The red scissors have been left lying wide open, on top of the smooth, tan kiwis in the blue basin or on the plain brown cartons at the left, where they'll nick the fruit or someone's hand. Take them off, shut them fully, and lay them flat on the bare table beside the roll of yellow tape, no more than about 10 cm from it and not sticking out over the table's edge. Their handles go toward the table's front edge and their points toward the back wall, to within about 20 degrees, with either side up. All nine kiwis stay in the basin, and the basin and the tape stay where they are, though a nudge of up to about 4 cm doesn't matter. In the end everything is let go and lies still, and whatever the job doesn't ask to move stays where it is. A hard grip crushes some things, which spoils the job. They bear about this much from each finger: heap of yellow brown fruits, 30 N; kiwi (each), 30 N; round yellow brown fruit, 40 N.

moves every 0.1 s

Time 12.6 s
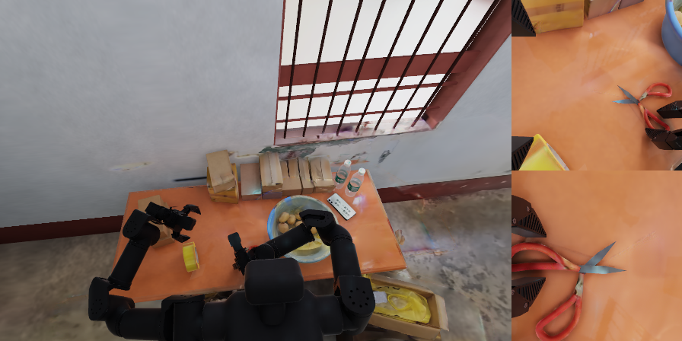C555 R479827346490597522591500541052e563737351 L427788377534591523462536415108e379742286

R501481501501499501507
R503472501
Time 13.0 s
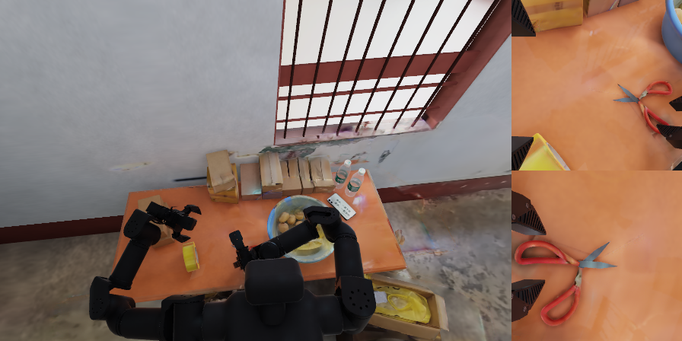C555 R482816346488596525590499544057e567732352 L427789377533592522461535415108e379743287

R513466502506496504500 L511506497499501502500
R513466502506496504500 L517510495498503504495
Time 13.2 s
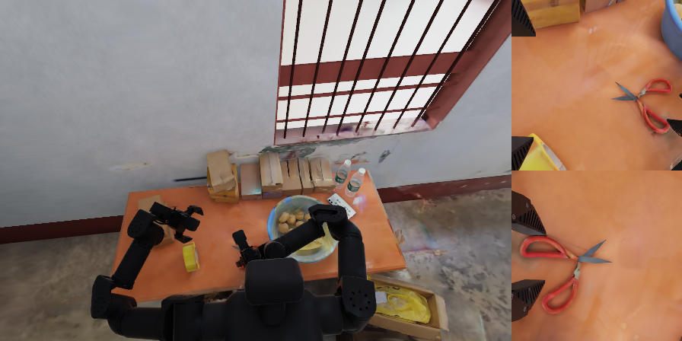C555 R484810347485595529588500547057e572729353 L430791376531593521459533415108e380744288

R514465502506496503500 L524514494498505505495
R513465503506496503500e520472502 L528515493498506505495e507507513
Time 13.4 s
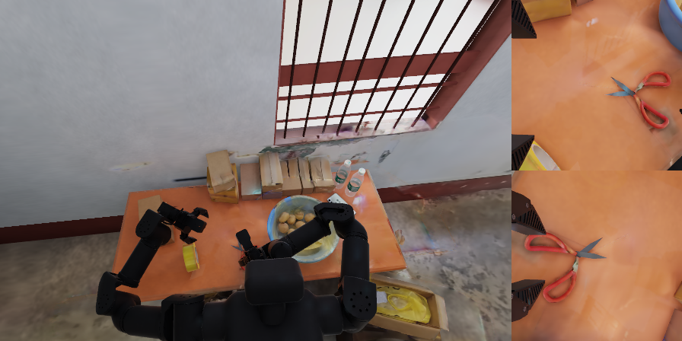C555 R487803347482593532587500549057e577725353 L435794375528594518455530416104e382747290

R515468503506496504500e522470500 L528516492497506506493e508507515
R519471504506496503500 L530517492497506507495
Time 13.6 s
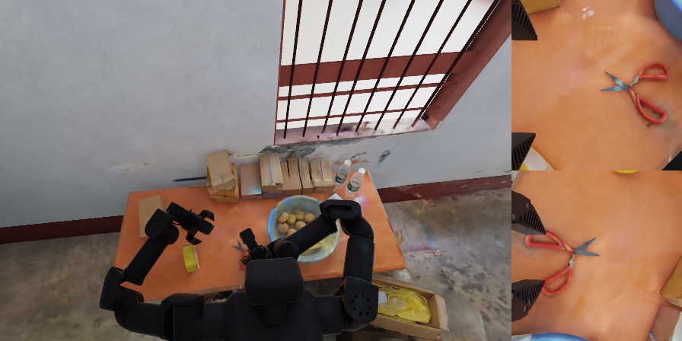C555 R490797348479591535586500552057e581719353 L440797374524596515450526417101e384748294

R520472503505496503500 L533518491497506506500
R524479505505496503506 L532518491497506506494
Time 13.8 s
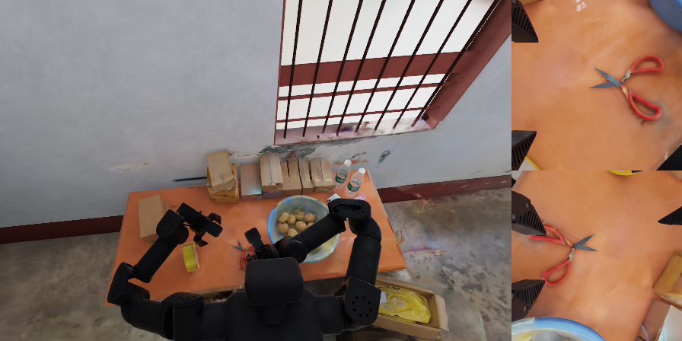C555 R495792348476589538584500554058e588716351 L446801372520597512445521419098e387752297

R530486508506497504506 L531518492497506506495e514507520
R534491508505498503500 L531518492497506506500e514504522
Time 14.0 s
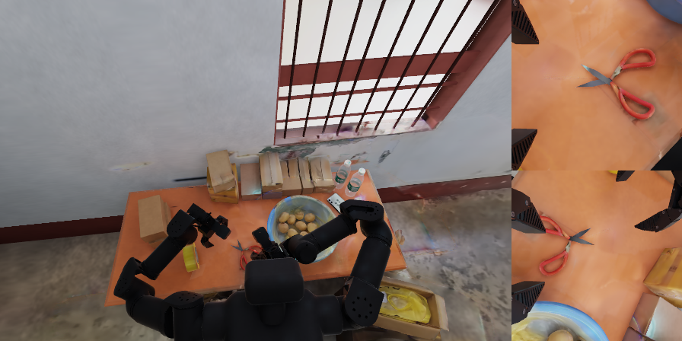C555 R501789350472587541583500556062e597714347 L453805371516598509441517421095e391754302

R536492507504498503500e549489472 L529519492497506507495
R535491508505497503500 L530521491496506506500
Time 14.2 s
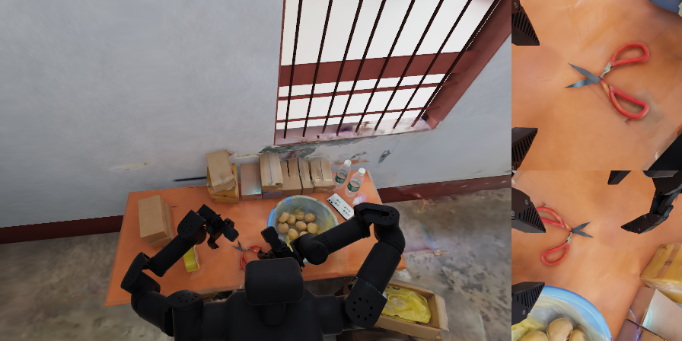C555 R508788352469585543581500558062e607712341 L459809369511599506437512424093e395756306

R536492507505498503500 L528521492496506506500
R534492507505498503506 L523521494497505506500e515500520
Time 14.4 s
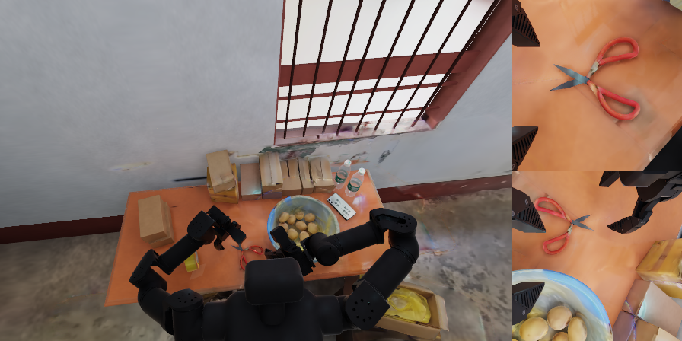C555 R514786353466582545580500560063e617711333 L465813367507600504433507426091e399758310

R532493506504498503506 L518520496498503504500e509494517
R527493506503499502500 L512517498499502504500
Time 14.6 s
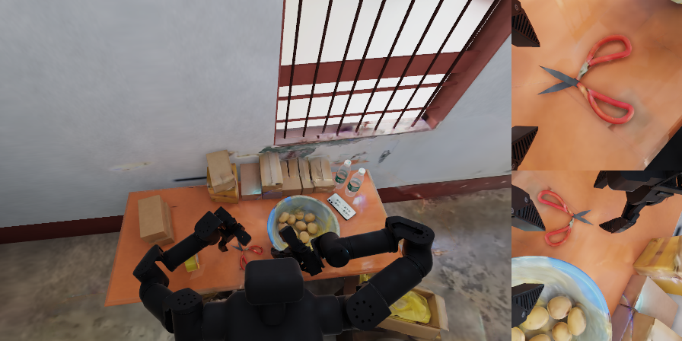C555 R520785354463581546579500562067e625710324 L468817367504600503431505428091e401757313

R522494505503500502500 L510514498499502503500
R513496504503500501500e515506474 L507510498
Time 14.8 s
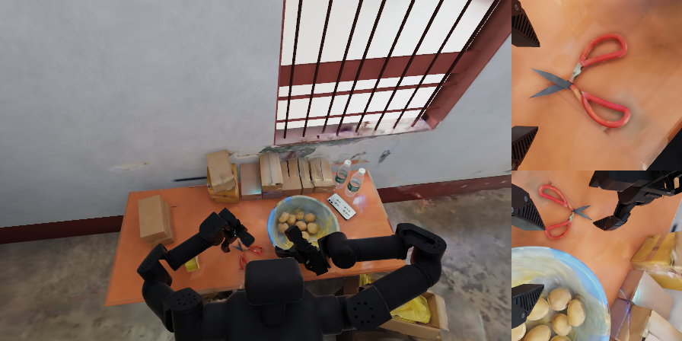C555 R524784355462579548578500562068e630711317 L470819366503600502430503429091e403758314

R511498502502500501500 L503507499499501501500e500491509
R510497502 L502506500e499488510
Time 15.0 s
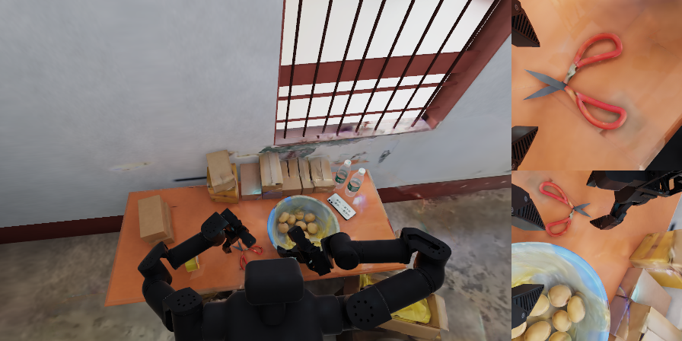C555 R526784356461578549578500562068e632712313 L472821366503600501429503429091e403757316

R510497502501499501500 L499504502500500502500
R507496503 L500504500
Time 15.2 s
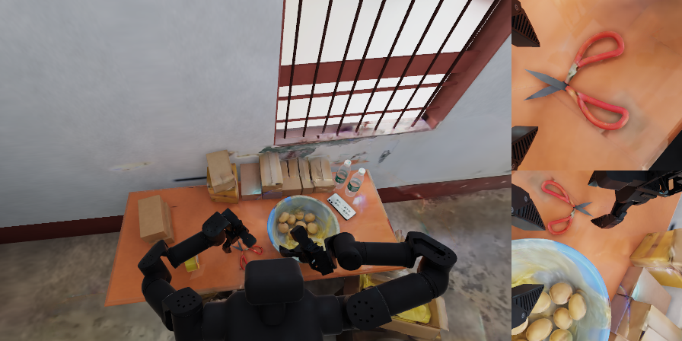C555 R528783356461578549578500563068e634712310 L471821366501600501429502430091e403755317

R506497503 L501504500
R505497502502500501500 L501504500499500501500e499491507
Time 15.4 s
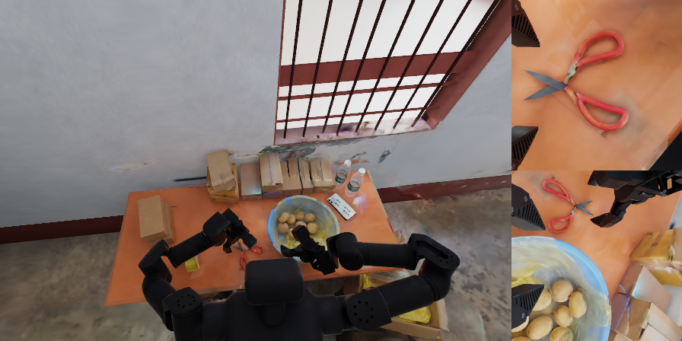C555 R529783357460577549578500563068e634712307 L472822366501600501429501430091e403755318

R506497502 L501504500e499489508
R506498500 L499503502
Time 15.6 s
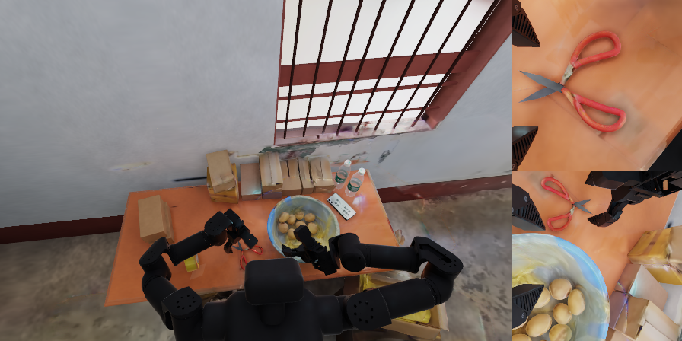C555 R530783357460577550578500563068e635713305 L473823366501600500428501430091e403753319

R504498501 L499503501
R501498501
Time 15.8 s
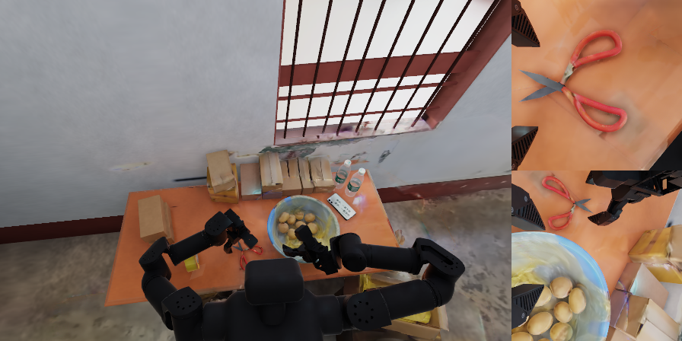C555 R531782357460577550578500563068e636713304 L472823366500600500428500430091e403753319

Le499496502
Le499496502
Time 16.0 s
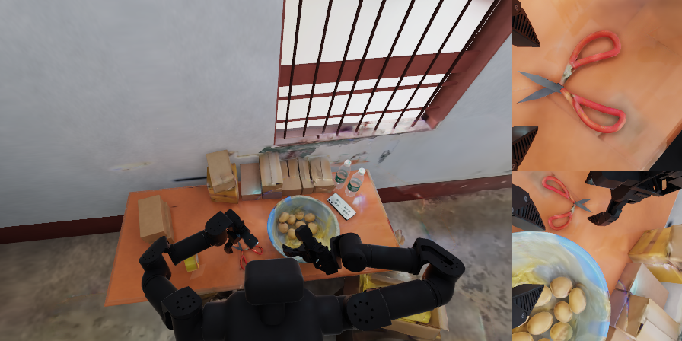C555 R531782357460577550578500563068e636713304 L473823366501600500429501430091e403753320

L498500501
hold
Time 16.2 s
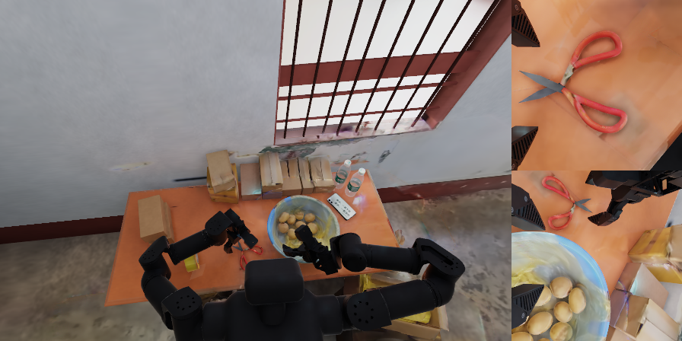C555 R531782357460577550578500563068e636713304 L472823366500600500429500430091e403752320

hold
hold
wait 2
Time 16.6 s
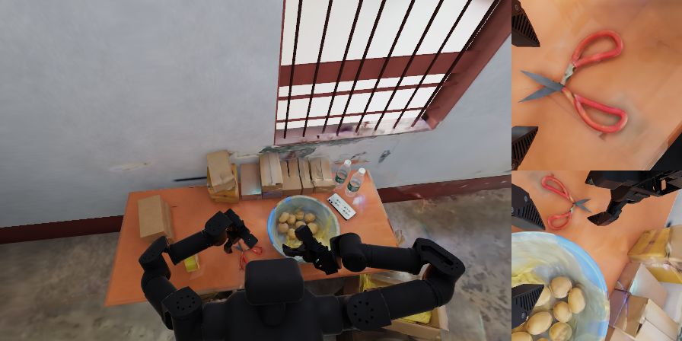C555 R531782357460577550578500563068e636713304 L472823366500600500429500430091e403752320

hold
L500503500500500500486
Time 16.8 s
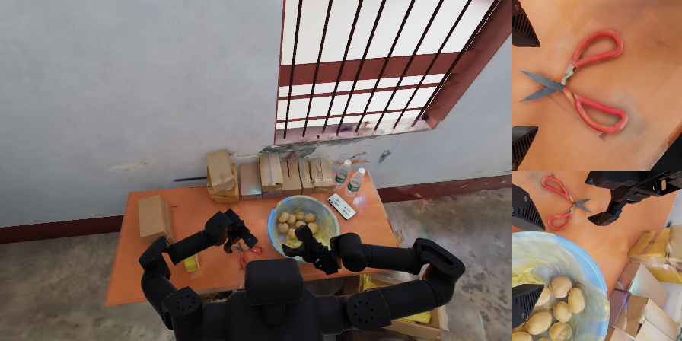C555 R531782357460577550578500563068e636713304 L472823366501600500429501430090e403752320

L500506499500500500486
L500506498500500500489
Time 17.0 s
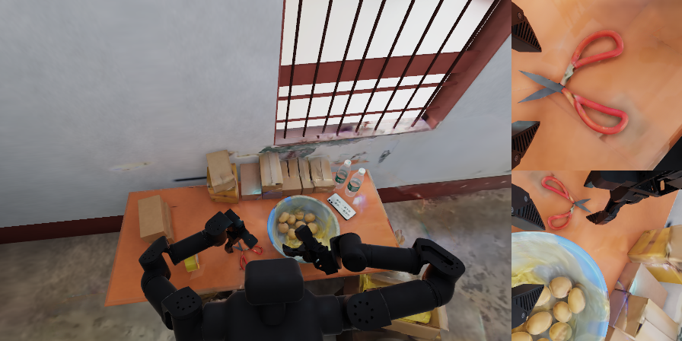C555 R531782357460577550578500563068e636713304 L472824366501600500429501430080e403752320

L501507498500500500483
L501508498500500500486e500495504
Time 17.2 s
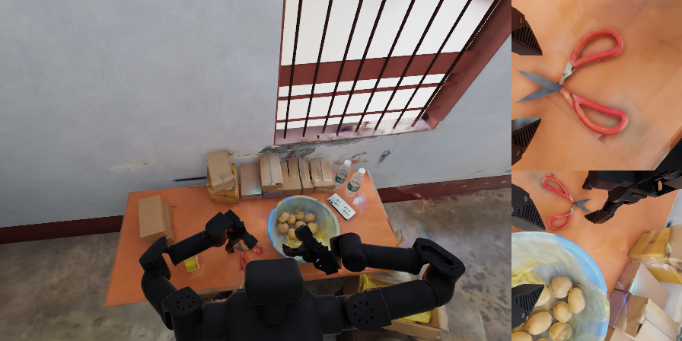C555 R531782357460577550578500563068e636713304 L473826366501600501429501430072e403752320

L500507498500500501490e500494505
L498505500500501501489
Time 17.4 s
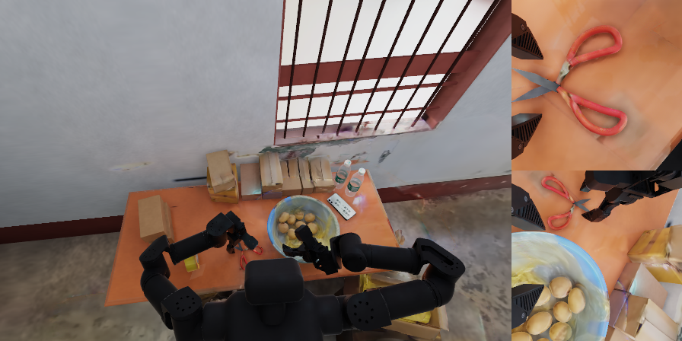C555 R531782357460577550578500563068e636713304 L473827366500600500429501430065e403751320

L500506500500501500492
L500507499500500500494
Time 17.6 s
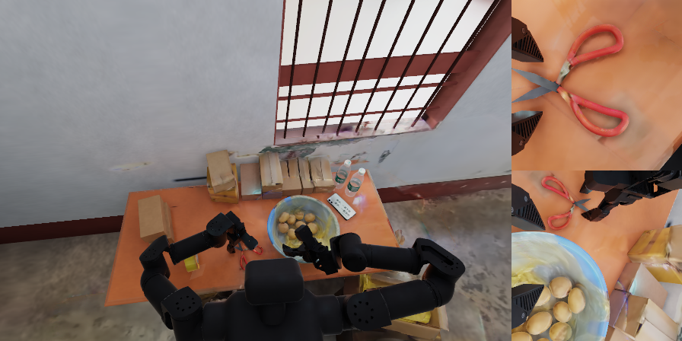C555 R531782357460577550578500563068e636713304 L472828366500600501429501430059e403751320

L501507498
L501508499
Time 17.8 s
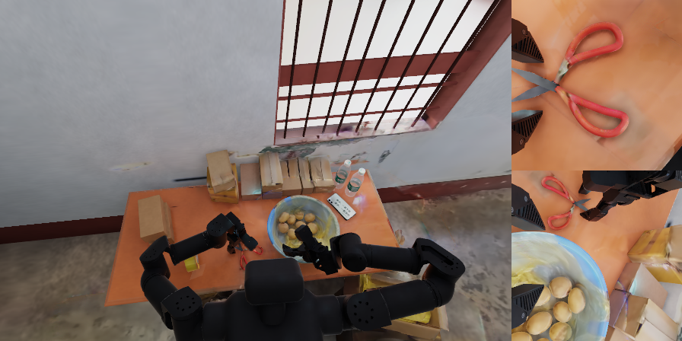C555 R531782357460577550578500563068e636713304 L472829366500600501429501430058e403752320

L501507499
L501507499e501497503
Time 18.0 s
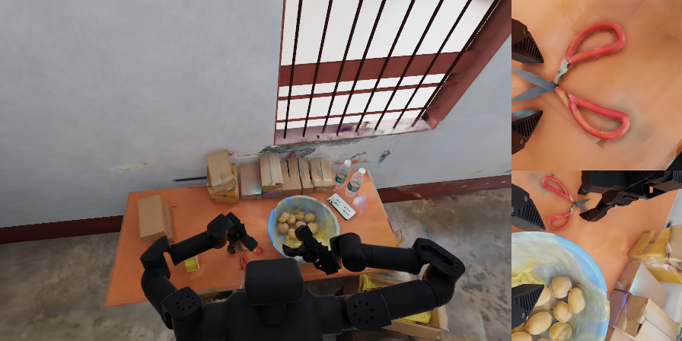C555 R531782357460577550578500563068e636713304 L472830366500600501429501430058e403752320

L500500500
L500500500
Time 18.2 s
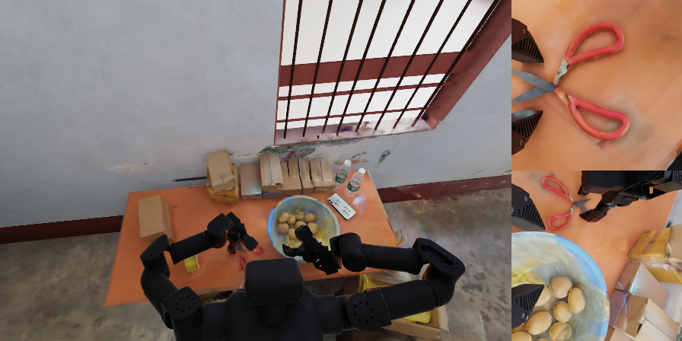C555 R531782357460577550578500563068e636713304 L473830366501600501429501430058e403751321

hold
hold
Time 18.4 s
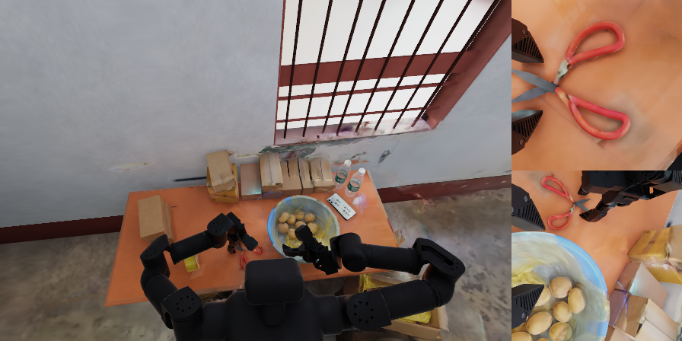C555 R531782357460577550578500563068e636713304 L472830366500600501429501430058e403751321

L501499500500500500483
L501497500500500500483
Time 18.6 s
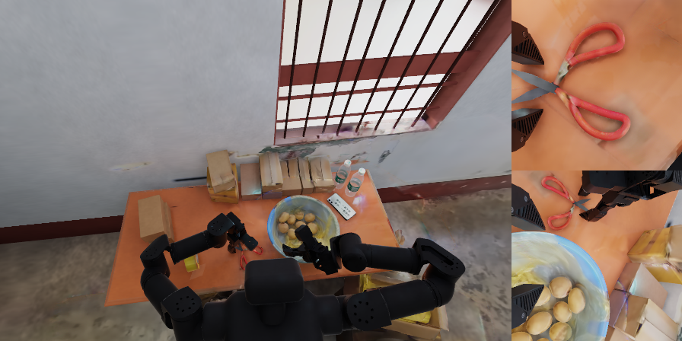C555 R531782357460577550578500563068e636713304 L473830366500600501429501430050e403751321

L500497499500500500472
L500497498500500500479
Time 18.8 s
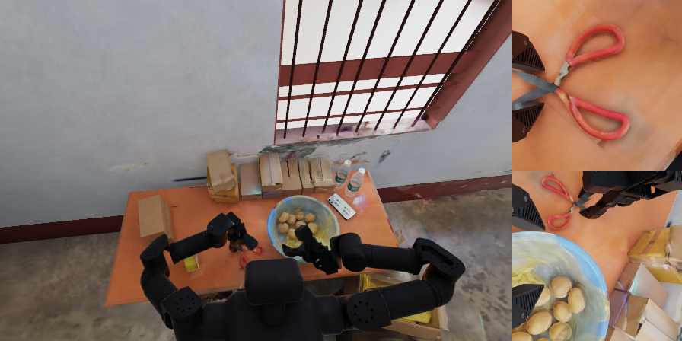C555 R531782357460577550578500563068e636713304 L473829366501600501429501430035e403750321

L500498499500500500471
L500499499500500500479
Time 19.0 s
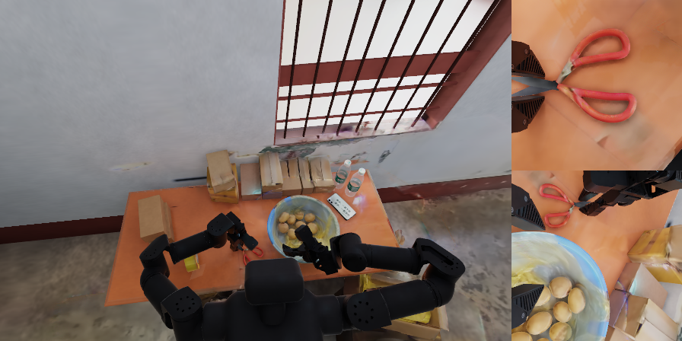C555 R531782357460577550578500563068e636713304 L473829366501600501429501430020e403750321

L500500499500500500476
L500500499499500500484
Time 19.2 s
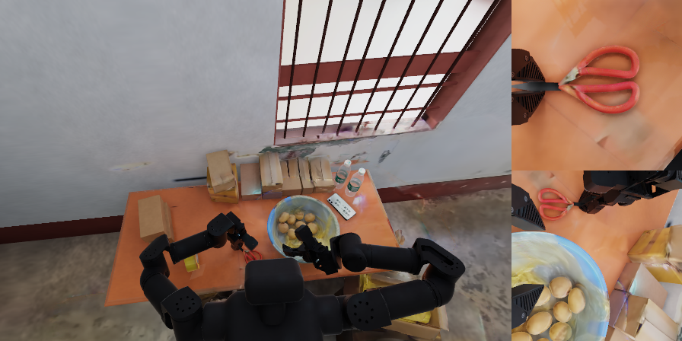C555 R531782357460577550578500563068e636713304 L473829366501600501429501429011e403750321

L500500499499500500489
L500500499500500500489
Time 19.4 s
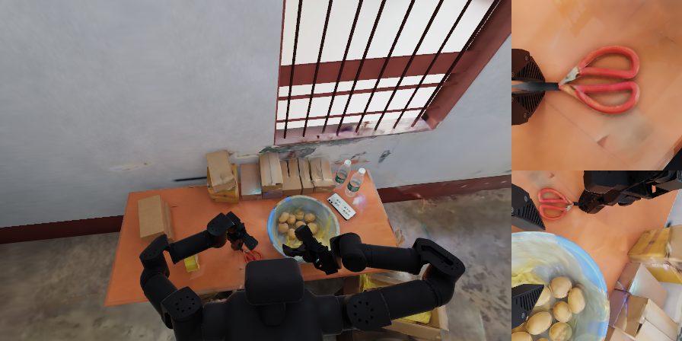C555 R531782357460577550578500563068e636713304 L473829366501600501429501429011e403750321

L500500500500500500489
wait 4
L498493501500502500490
L496486501500503500490
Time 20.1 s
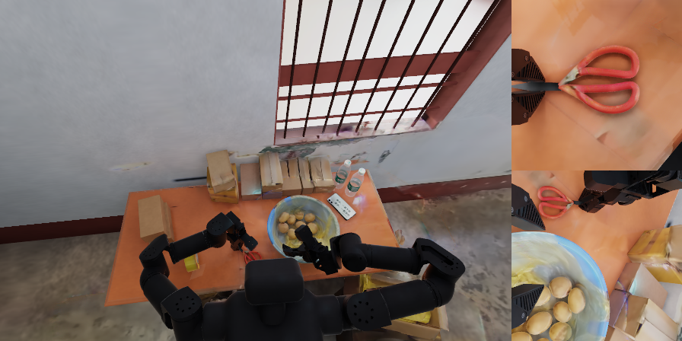C555 R531782357460577550578500563068e636713304 L472828365500600500428500431011e402749321

L487478507501509500490
L480475510501515500490
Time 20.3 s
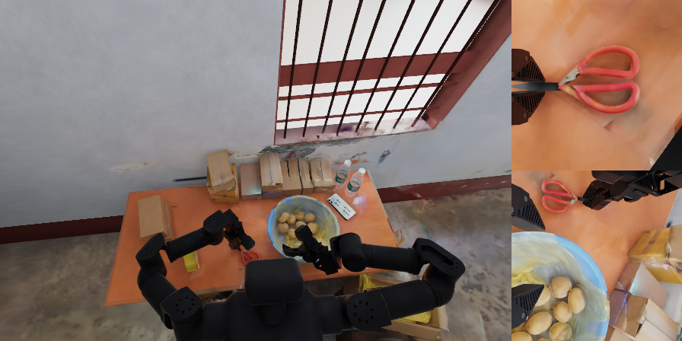C555 R531782357460577550578500563068e636713304 L469823366501600500422500438011e400747321

L472483514501516500490
L469493515501517500490
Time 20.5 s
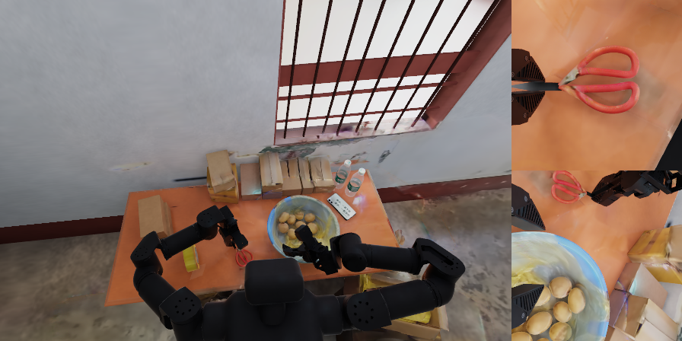C555 R531782357460577550578500563068e636713304 L464820368501600500414501448011e398743321

L467499515501517501490
L468500514501517501490
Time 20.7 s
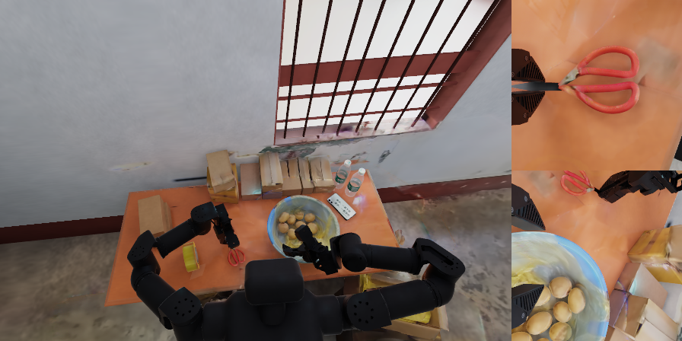C555 R531782357460577550578500563068e636713304 L457820370501600500408501461011e396741321

L469501513500517500490
L469501513500516500490
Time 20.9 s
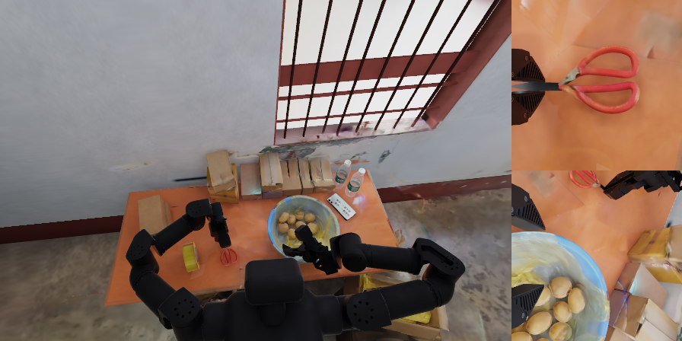C555 R531782357460577550578500563068e636713304 L451821372501600500404501473011e396739321

L479500509501509501490
L485504507501505501490
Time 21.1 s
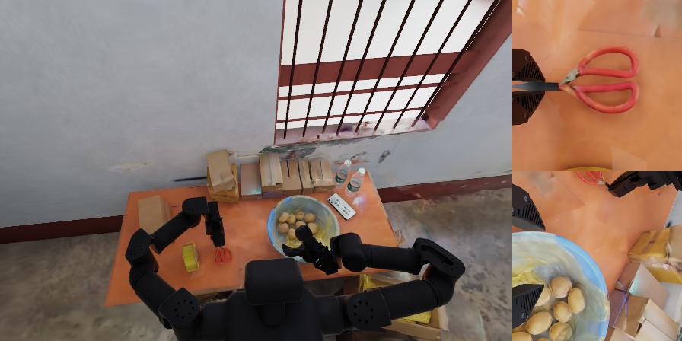C555 R531782357460577550578500563068e636713304 L447821374500600500402501479011e396738322

L487509506500505500490
L486510506500503500490
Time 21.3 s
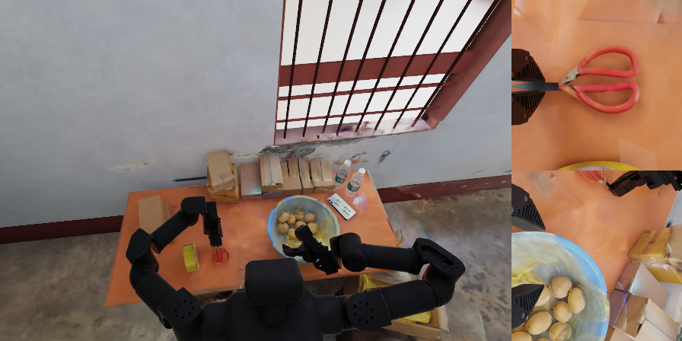C555 R531782357460577550578500563068e636713304 L444823375501600500402501482011e396738322

L489507505500502500490
L492505504500502500490
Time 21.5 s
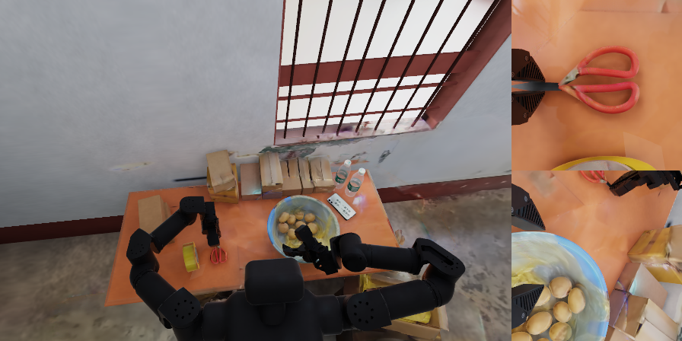C555 R531782357460577550578500563068e636713304 L442825376501600500401501484011e396738322

L495505503
L497506502
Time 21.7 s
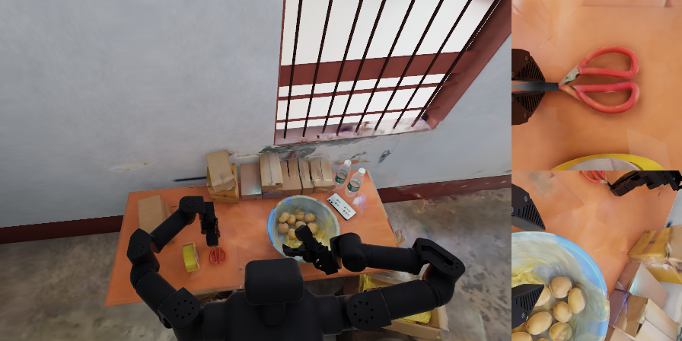C555 R531782357460577550578500563068e636713304 L441826376501600500401501484011e397738323

L498507501
L498508501
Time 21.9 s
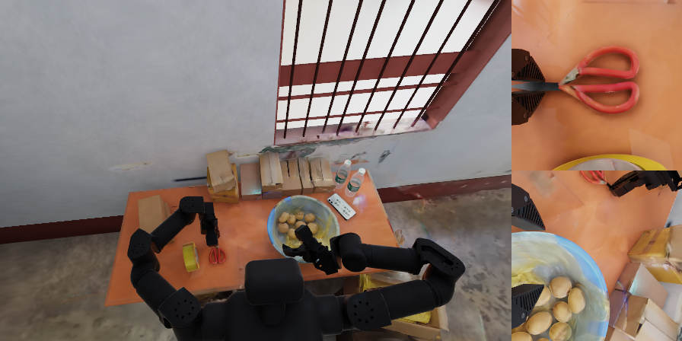C555 R531782357460577550578500563068e636713304 L441827377501600500401501484011e397738323

L498507501
L498505500
